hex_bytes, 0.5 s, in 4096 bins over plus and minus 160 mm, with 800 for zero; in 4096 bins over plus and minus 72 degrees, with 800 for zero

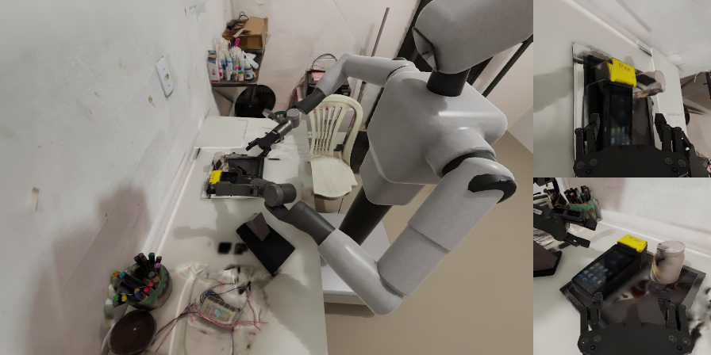R -55 636 692, -71 21 -67, -67 7 74, 72. L -123 618 519, -63 49 61, 8 -74 67, 72. Camera 721, 0 76 65, 100 0 0

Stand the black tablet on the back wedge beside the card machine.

7E06F27537F17FA805008800800800800800800000
